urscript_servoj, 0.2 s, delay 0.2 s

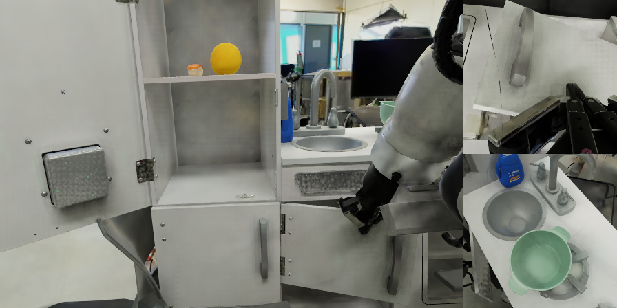R joints 33 45 -28 -131 -12 201 41, 613 37 150, 51 -12 -85, 21 98 -1, 0. Camera 214 406 422, 92 -30 -25, -32 -95 -5
servoj([0.5763, 0.7861, -0.4934, -2.2938, -0.2063, 3.5026, 0.7155])
rq_move(254)

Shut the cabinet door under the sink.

servoj([0.5033, 0.8701, -0.4859, -2.1915, -0.2206, 3.5560, 0.7094])
